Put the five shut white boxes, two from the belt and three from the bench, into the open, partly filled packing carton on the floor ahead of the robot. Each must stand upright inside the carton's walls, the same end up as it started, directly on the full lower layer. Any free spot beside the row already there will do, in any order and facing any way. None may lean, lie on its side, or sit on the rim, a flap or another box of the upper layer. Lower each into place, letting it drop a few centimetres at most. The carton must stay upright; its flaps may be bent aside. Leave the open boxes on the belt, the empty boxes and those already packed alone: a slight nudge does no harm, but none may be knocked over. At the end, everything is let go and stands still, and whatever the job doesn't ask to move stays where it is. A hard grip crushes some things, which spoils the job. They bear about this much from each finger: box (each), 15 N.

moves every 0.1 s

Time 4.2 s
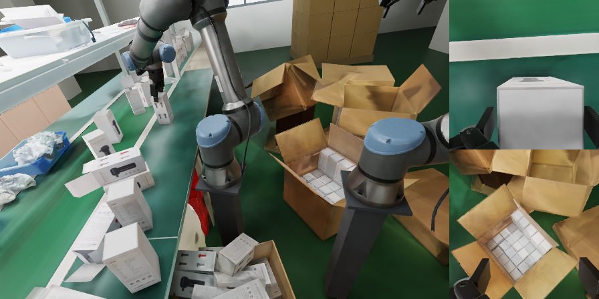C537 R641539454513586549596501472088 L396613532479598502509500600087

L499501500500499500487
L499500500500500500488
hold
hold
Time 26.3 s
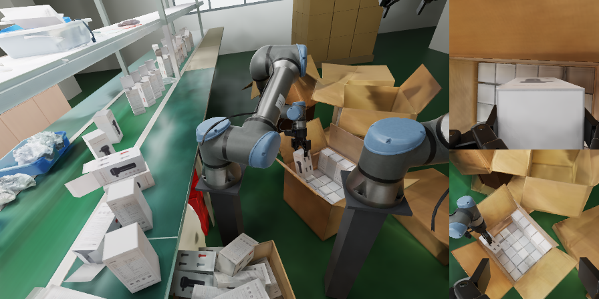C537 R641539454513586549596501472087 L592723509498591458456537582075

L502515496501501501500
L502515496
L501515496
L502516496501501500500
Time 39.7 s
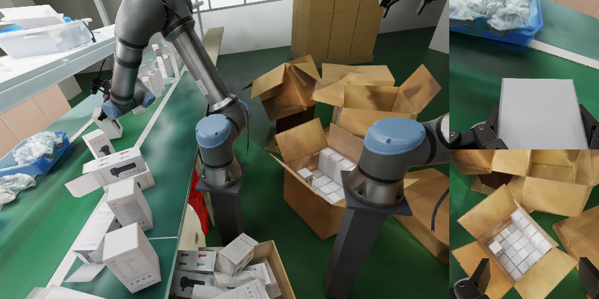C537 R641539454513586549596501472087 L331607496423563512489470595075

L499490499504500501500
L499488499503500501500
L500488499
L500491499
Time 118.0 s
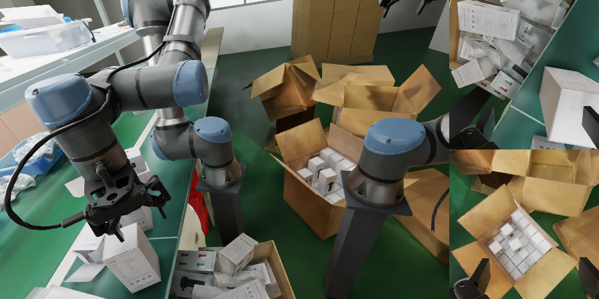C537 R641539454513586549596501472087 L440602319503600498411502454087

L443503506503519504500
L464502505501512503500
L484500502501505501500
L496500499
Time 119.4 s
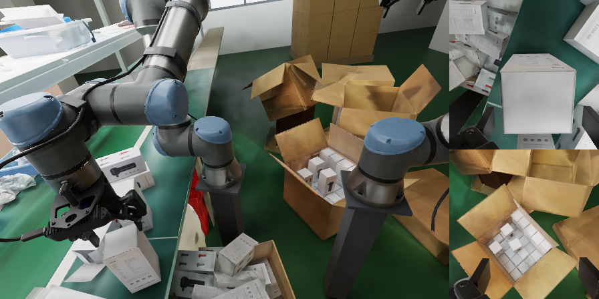C537 R641539454513586549596501472087 L428607318500600500406500467087

L502512496
L502512496
L502512496
L501508497
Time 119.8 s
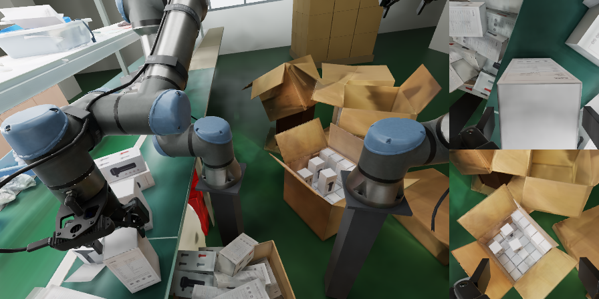C537 R641539454513586549596501472087 L428611316500600500406500467087

L501506498
L501506498
L501506499
L501505499
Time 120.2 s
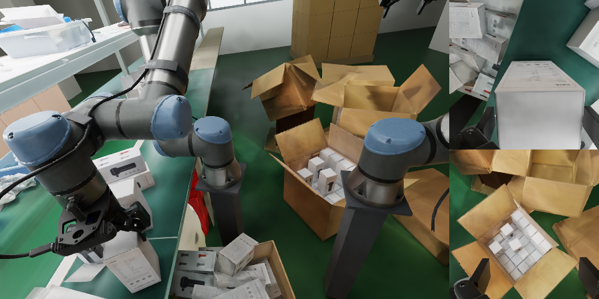C537 R641539454513586549596501472087 L429613315500600500406500467087

L501503500500500500487
L501502500500500500487
L500501500500500500487
hold
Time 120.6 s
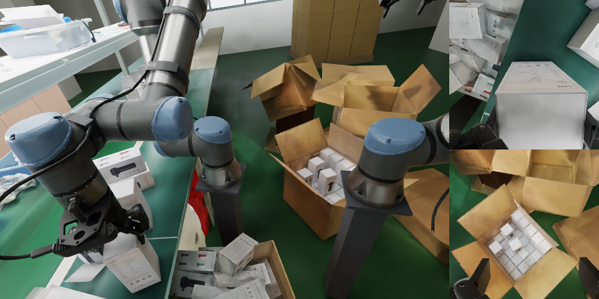C537 R641539454513586549596501472087 L429613315500600500406500467075

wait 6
L501500500501500497500
L501500501501500495500
L501498501503500492500
L501497501503500491500
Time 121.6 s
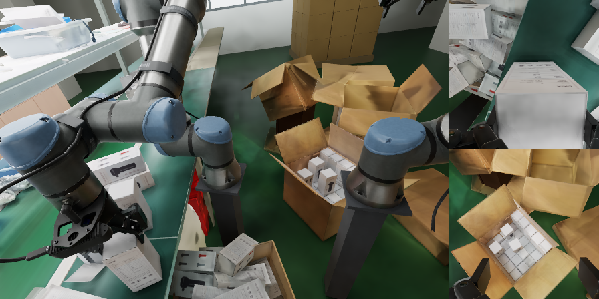C537 R641539454513586549596501472087 L429613315506600502406507467075

L501496500504500490500
L501497501503500491500
L501496500503500491500
L501496500503500491500
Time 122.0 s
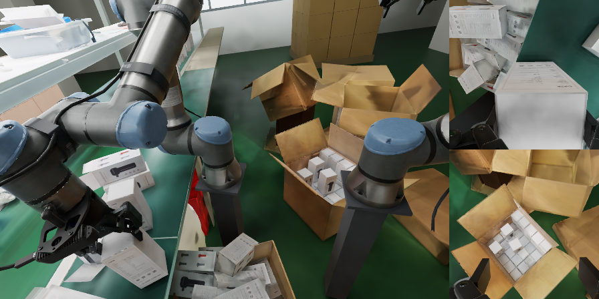C537 R641539454513586549596501472087 L429612316518598506407519467075

L501495500503500492500
L500495501503500493500
L500494500502500494500
L500494500502500494500
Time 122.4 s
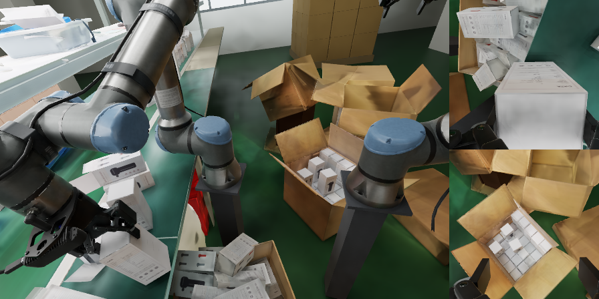C537 R641539454513586549596501472087 L429610316527596509410529468075

L501493500502500495500
L501492500502500496500
L501491500
L500491500500500498500
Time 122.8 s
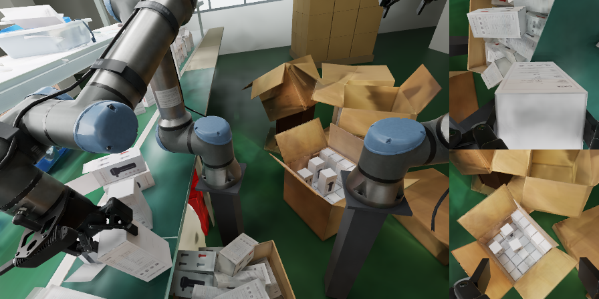C537 R641539454513586549596501472087 L430607316531594511411533469075

L500494500
L500496500
hold
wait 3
L505499503500499499500
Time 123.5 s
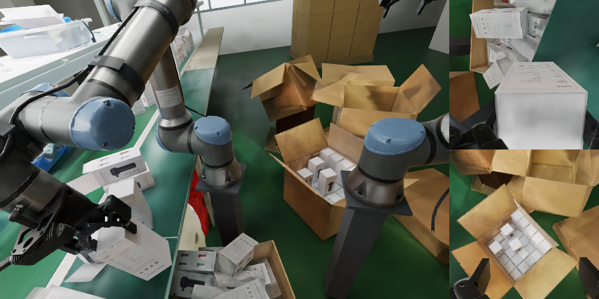C537 R641539454513586549596501472087 L430606316532594511411534469075

L511499505501498499500
L515500508
L515500508501498499500
L514500508500498499500
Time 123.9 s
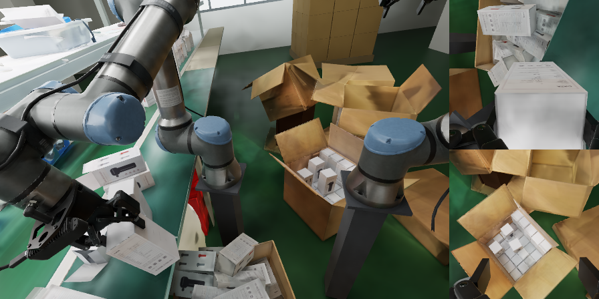C537 R641539454513586549596501472087 L435606318533594513413535467075

L515499507500497498500
L515499508
L515499508501498499500
L511500506
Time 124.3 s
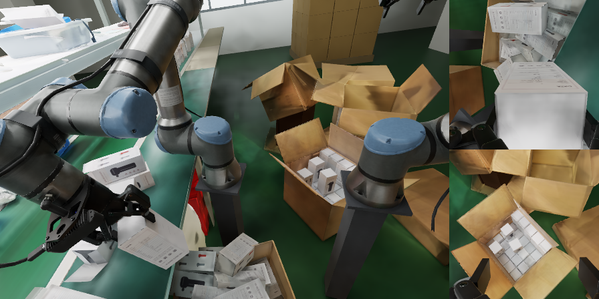C537 R641539454513586549596501472087 L440605321534593514414537464075

L511500506501499499500
L511500507500499499500
L514500508501498498500
L515500508
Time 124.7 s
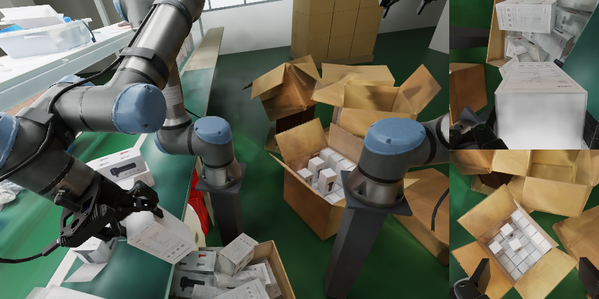C537 R641539454513586549596501472087 L444605323535592515415538463075

L515500508501498499500
L515499508500498499500
L515499508500497499500
L515499508501498498500
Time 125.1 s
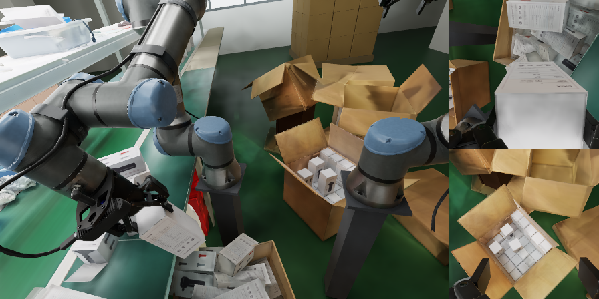C537 R641539454513586549596501472087 L450605326536592517417540461075

L511500506
L510500506501499499500
L512500507
L515500508500498500500
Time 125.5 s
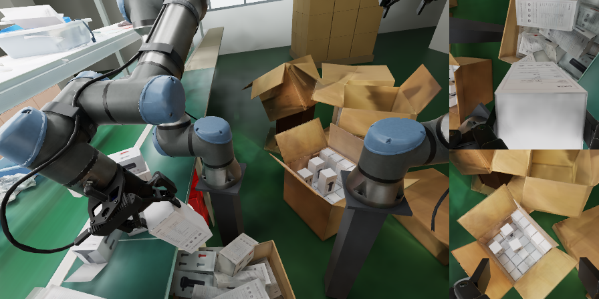C537 R641539454513586549596501472087 L454605328537591518418541460075

L515500508500498499500
L514500507
L514499508501498499500
L514499508
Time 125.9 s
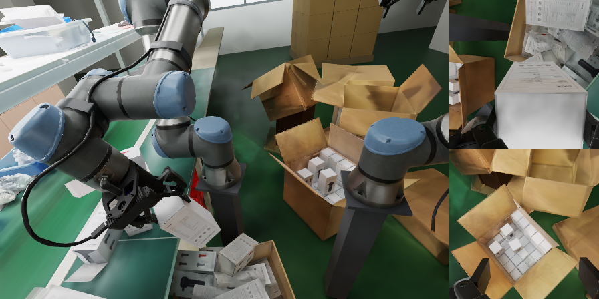C537 R641539454513586549596501472087 L459604331537591519420542458075

L515499508501497500500
L510500506
L511500506
L511500507500499500500
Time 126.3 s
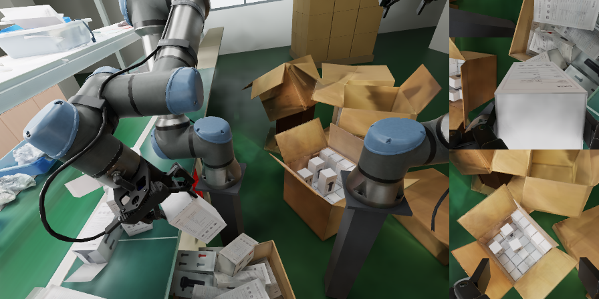C537 R641539454513586549596501472087 L463604334537591520421542456075

L515500508500498499500
L514500508500498500500
L514500508500498500500
L514500508
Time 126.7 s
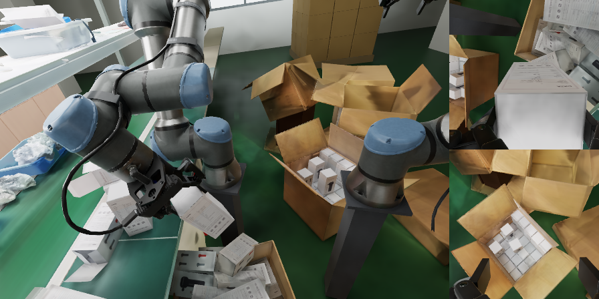C537 R641539454513586549596501472087 L469604336536591521422542454075

L514500508500498500500
L515500508500498500500
L510500506
L510500507500498500500
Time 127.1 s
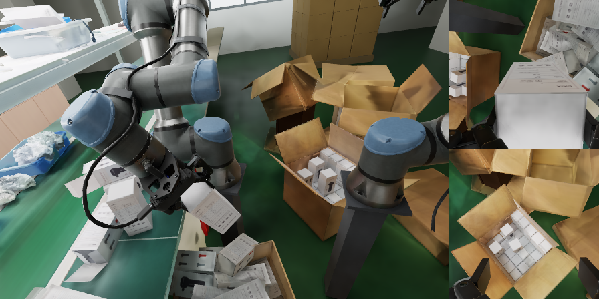C537 R641539454513586549596501472087 L473604339536591522423542452075

L511500507
L515500509500497500500
L514500508
L514500508500497500500
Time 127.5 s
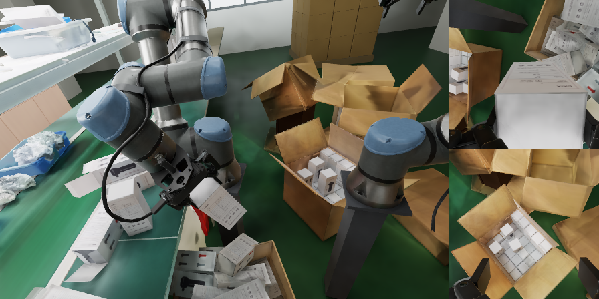C537 R641539454513586549596501472087 L478604342535591523424542449075

L514500509
L514500509501497500500
L514500509
L510500506501498500500
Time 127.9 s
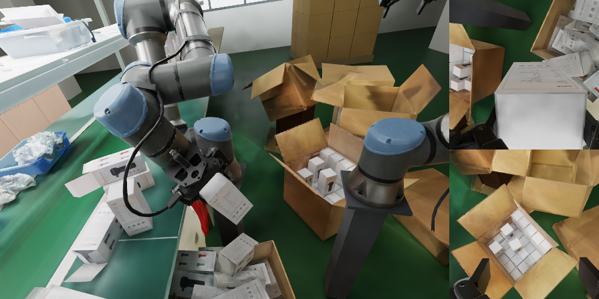C537 R641539454513586549596501472087 L483603345534591524426542448075

L510501506500498500500
L511501507
L514500509500497500500
L514500509
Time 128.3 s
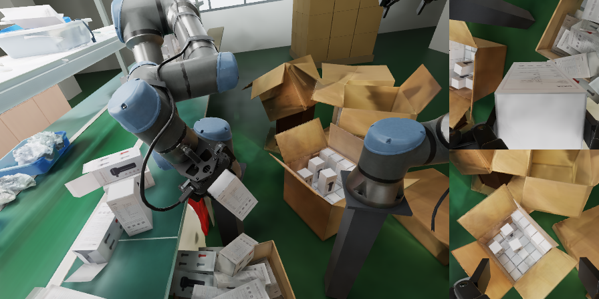C537 R641539454513586549596501472087 L487603347534591525428542445075

L514500509500497500500
L514501509500497500500
L514500508500497500500
L514500508500497500500
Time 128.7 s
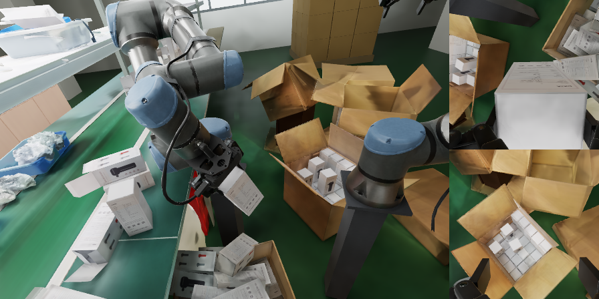C537 R641539454513586549596501472087 L493603350532591527430542443075

L510500506
L510500507
L511501508500498500500
L514500509500497500500
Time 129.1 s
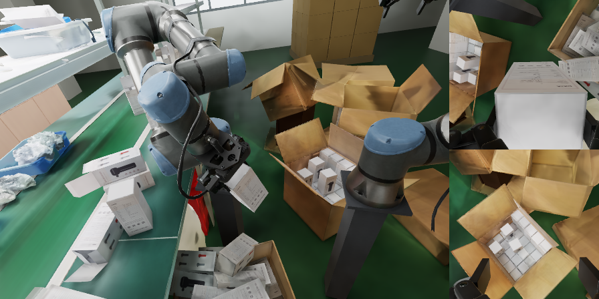C537 R641539454513586549596501472087 L497603353532591527431542441075

L513501509500497500500
L513500509500497500500
L513501509500497500500
L514500509500497500500
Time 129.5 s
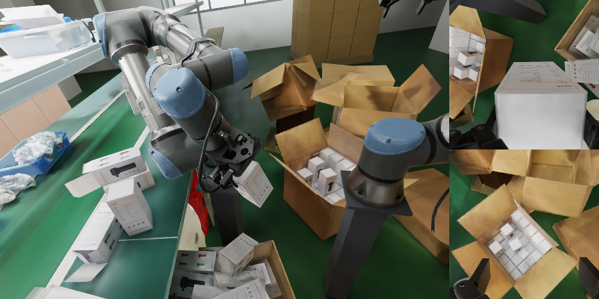C537 R641539454513586549596501472087 L501603356531591529434542438075

L514501509500497500500
L510500507
L509501507500498500500
L510500508500498500500
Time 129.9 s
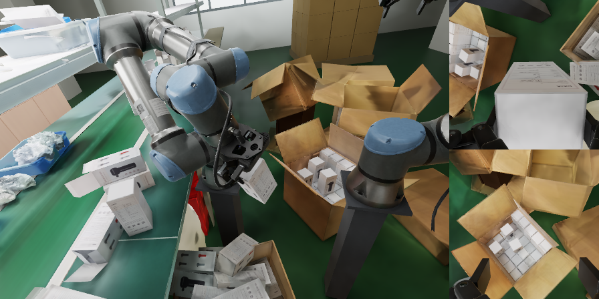C537 R641539454513586549596501472087 L505603359530591529436542436075

L513501510500497500500
L514501510500497499500
L513501510500497499500
L513501510500497500500
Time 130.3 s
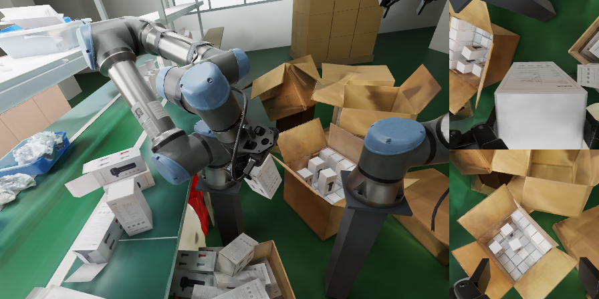C537 R641539454513586549596501472087 L510604363529591531439542433075

L513500509
L513501509500497500500
L509501506
L509501508500497500500
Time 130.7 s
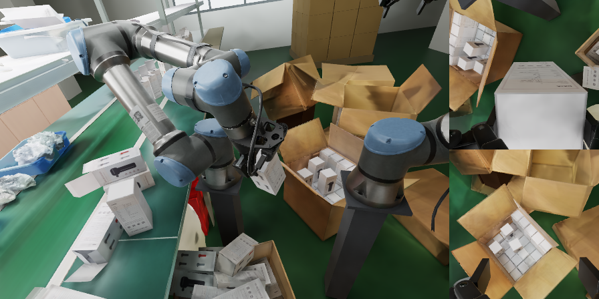C537 R641539454513586549596501472087 L514604366528591532441542431075

L510501508
L513501510500497500500
L512502510
L513502511500497500500
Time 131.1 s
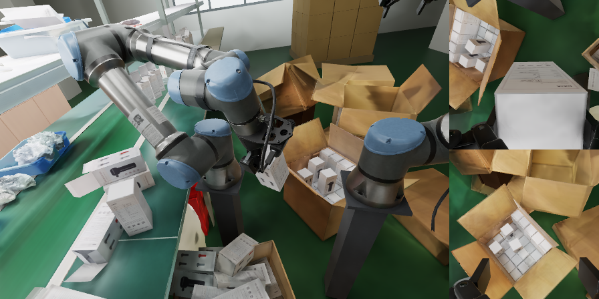C537 R641539454513586549596501472087 L519604369527591532443542430075

L513502511500497500500
L513501510500497500500
L512501510500497500500
L508501507
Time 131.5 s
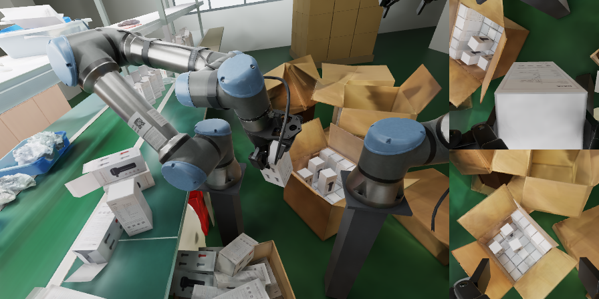C537 R641539454513586549596501472087 L523604373526591534446542427075

L508502507
L509502508500499500500
L512502511500498500500
L512502511500497500500
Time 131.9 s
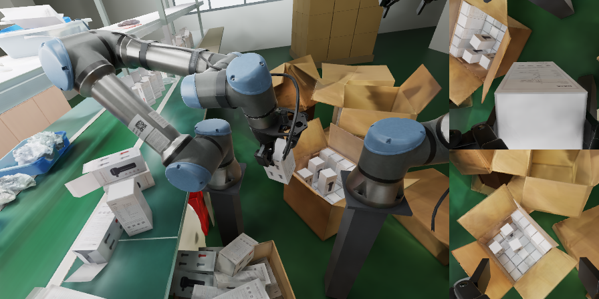C537 R641539454513586549596501472087 L527605377525591534447542426075

L512503511
L512503510500498500500
L512503510500498500500
L512502510500497500500
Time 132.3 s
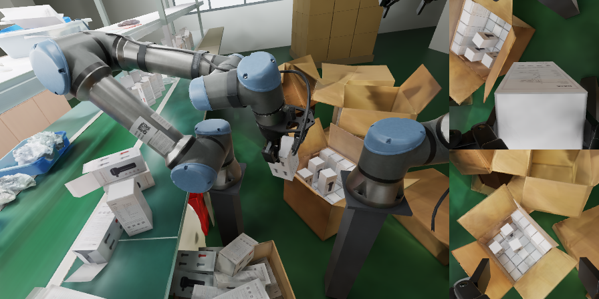C537 R641539454513586549596501472087 L531606380524591535450543425075

L509502508
L508502508
L509503509500499501500
L511503511
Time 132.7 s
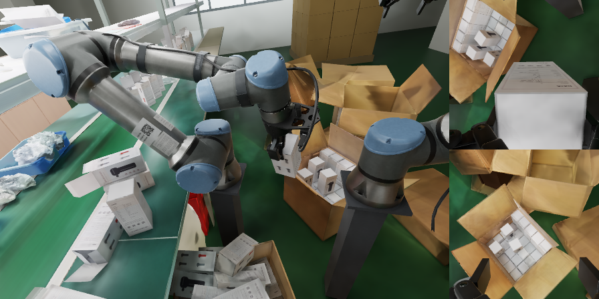C537 R641539454513586549596501472087 L535606384523591536451542424075

L511503511
L511503511500499500500
L511504512
L511504512500498500500
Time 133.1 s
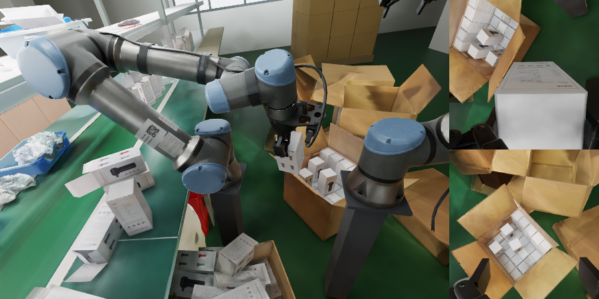C537 R641539454513586549596501472087 L539607388522591536452542423075

L511503511
L508502507
L508503508
L508504510499499500500
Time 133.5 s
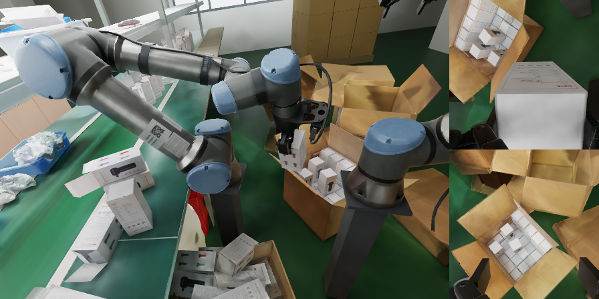C537 R641539454513586549596501472087 L542608391522591536453542423075

L511505512
L510504511
L511504511
L510504512
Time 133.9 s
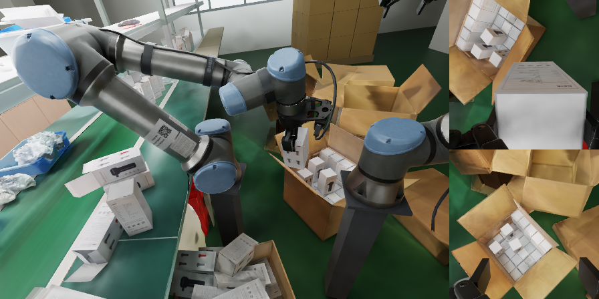C537 R641539454513586549596501472087 L546609396522591536454542422075

L511505512
L510505512500499500500
L507504508
L507504508
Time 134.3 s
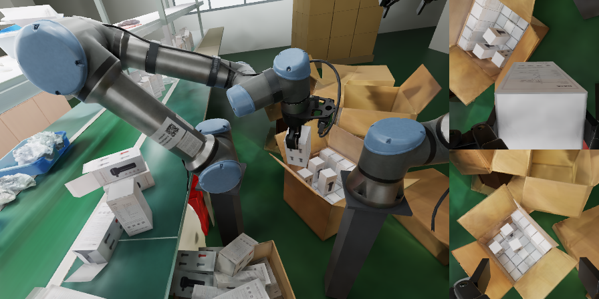C537 R641539454513586549596501472087 L549611400521591536455542421075

L508504509
L510505512
L510506512
L510506512
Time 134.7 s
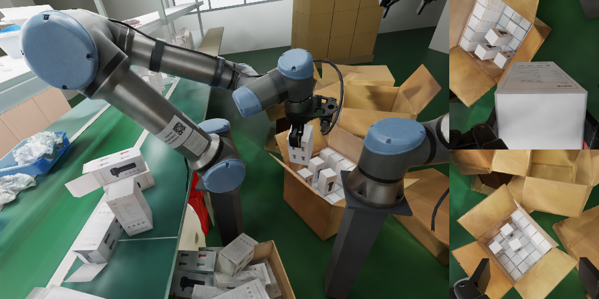C537 R641539454513586549596501472087 L553612404521591536455542421075

L510506512500501500500
L509505512
L509506512
L507504508
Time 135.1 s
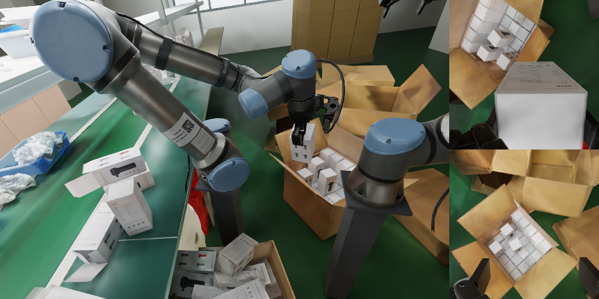C537 R641539454513586549596501472087 L556614408522591536454542422075

L507505508
L508505509500501500500
L510507512
L509507512500502500500
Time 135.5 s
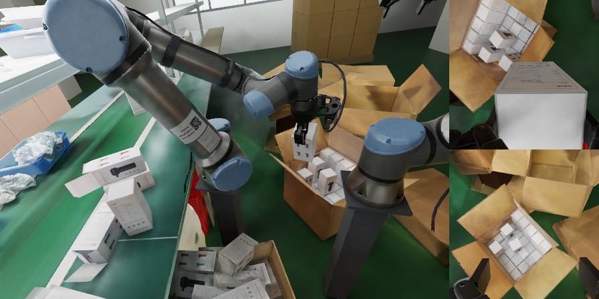C537 R641539454513586549596501472087 L559616412522591536453542422075

L509508512
L509507512
L509508511500501500500
L509507511
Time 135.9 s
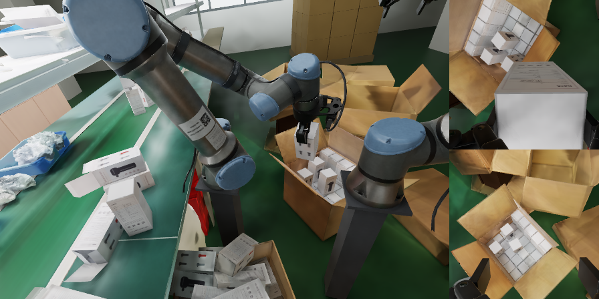C537 R641539454513586549596501472087 L563618416523591536452542423075

L507505508
L507506508500502500500
L508506509
L509509511
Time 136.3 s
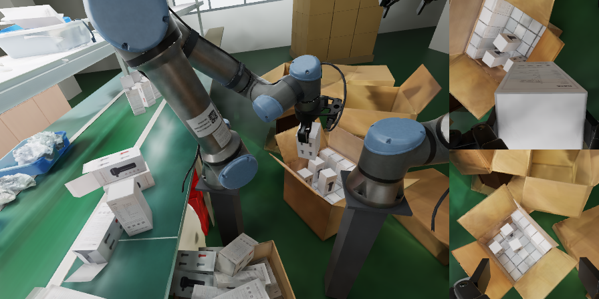C537 R641539454513586549596501472087 L565621419523591535451542424075

L509509510500502500500
L509509510
L509508510
L509509511500501500500
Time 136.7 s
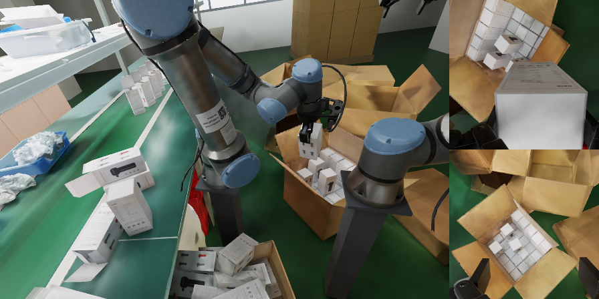C537 R641539454513586549596501472087 L569624423524591535449542425075

L509508511500502500500
L507506508
L507506507500502500500
L508508507
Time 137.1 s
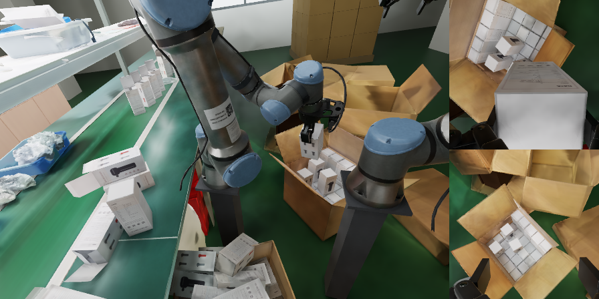C537 R641539454513586549596501472087 L571627426524591535448542426075

L509510509500502500500
L509510509
L509510510500502500500
L509510510500502500500
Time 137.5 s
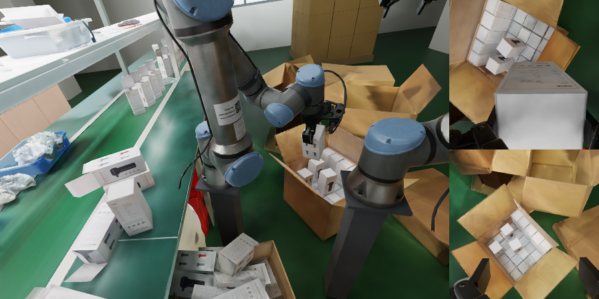C537 R641539454513586549596501472087 L574630429525591534446542427075

L509510509500503500500
L509510509
L507508506
L507508506499501500500
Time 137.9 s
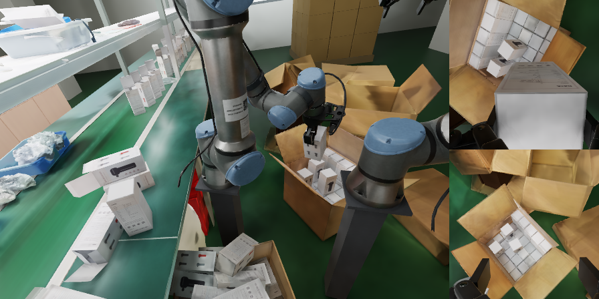C537 R641539454513586549596501472087 L577634432526591533445542428075

L508509506500502500500
L509512508500503500500
L509513507
L508512507500502500500
